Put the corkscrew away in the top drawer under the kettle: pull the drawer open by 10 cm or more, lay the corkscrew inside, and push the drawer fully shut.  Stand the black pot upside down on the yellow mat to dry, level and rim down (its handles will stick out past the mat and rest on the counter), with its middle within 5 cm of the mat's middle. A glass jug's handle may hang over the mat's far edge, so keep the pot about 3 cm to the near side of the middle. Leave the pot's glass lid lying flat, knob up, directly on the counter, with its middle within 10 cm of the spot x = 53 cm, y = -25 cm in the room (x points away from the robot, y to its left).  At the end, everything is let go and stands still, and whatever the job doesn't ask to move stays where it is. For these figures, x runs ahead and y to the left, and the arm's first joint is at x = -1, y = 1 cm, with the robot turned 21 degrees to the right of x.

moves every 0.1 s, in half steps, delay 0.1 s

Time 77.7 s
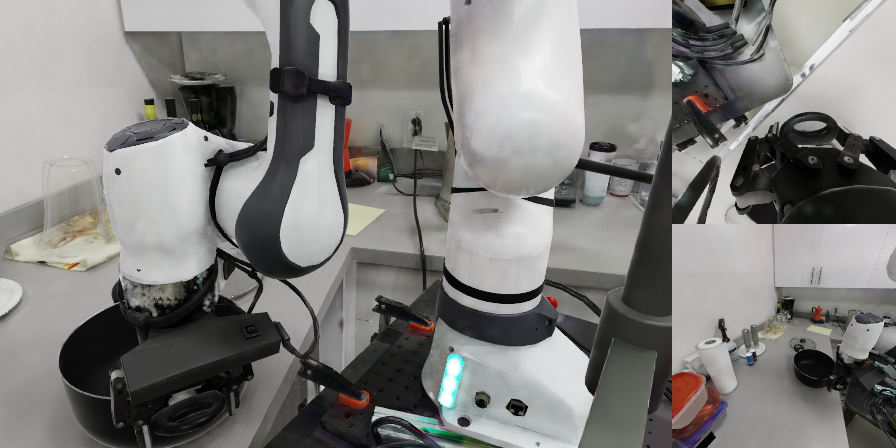C523 R461610350498600501414499449088e516449372

R499502506500496498460
R499502506500496498460
R501502506500498498460
R499502506500498498460
R501502506500500498460
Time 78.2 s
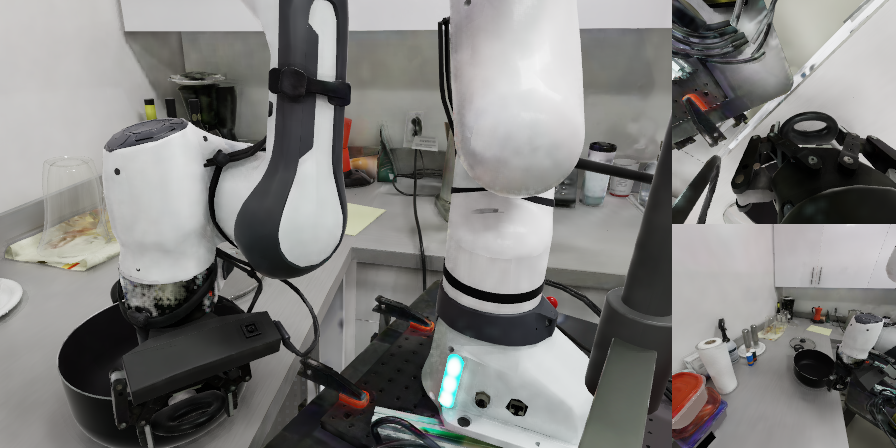C523 R461610350499600501415499447084e516449372

R502502504500500498460
R502502504
R502502504
R502502504
R502502504
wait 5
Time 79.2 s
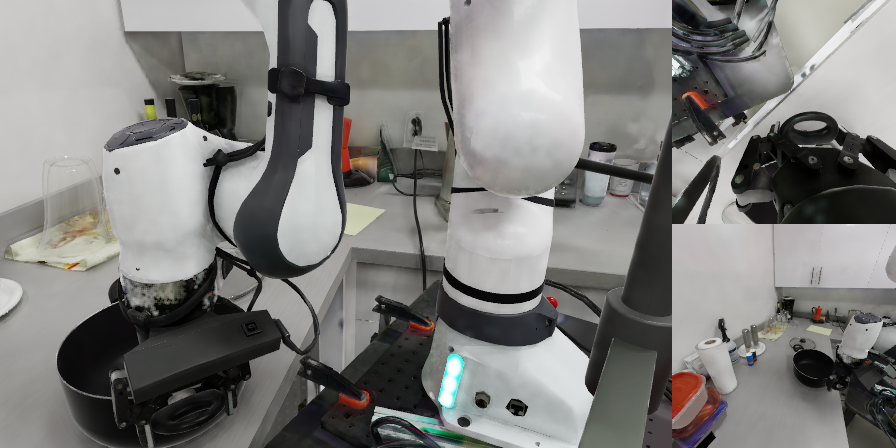C523 R461610350499600501415499447084e516449372

hold
hold
hold
hold
R499486506
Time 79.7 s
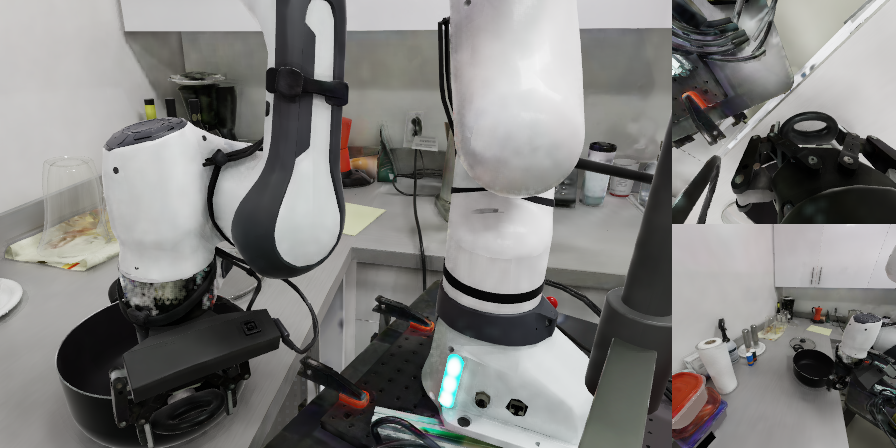C523 R461610350499600501415499447084e516449372

R499470508
R497454512
R494440518
R494426522506500505490
R494416524508498505490
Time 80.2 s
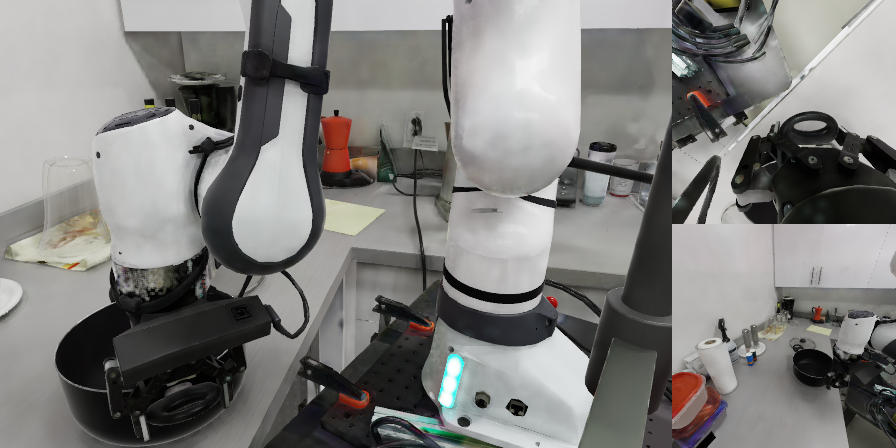C523 R459606351502600497415500448084e521448370

R493400528509498507490
R493390530509498507490
R491382531509498507490
R487378531509498507490
R483376535507498507490
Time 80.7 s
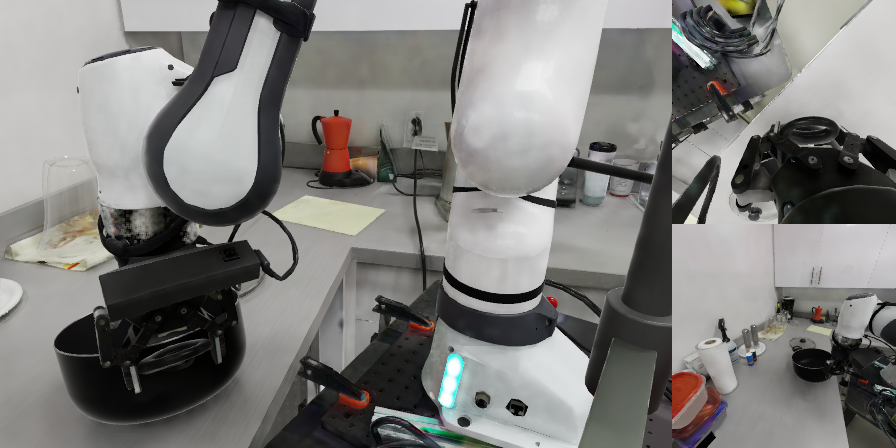C523 R457592356502600498415501448084e536444364

R479376536505498507490
R476378538505500507490
R476380538503500506490
R475382536503500506490
R474382538503500506490
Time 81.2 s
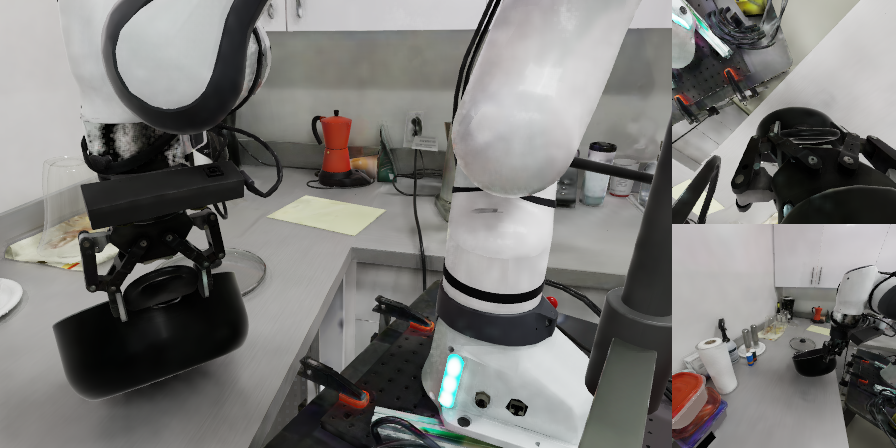C523 R453574364502600499415501447084e551443361

R474378538503500506490
R474376538505500507490
R474368538505500507490
R474362538507500507490
R478356538507500507490
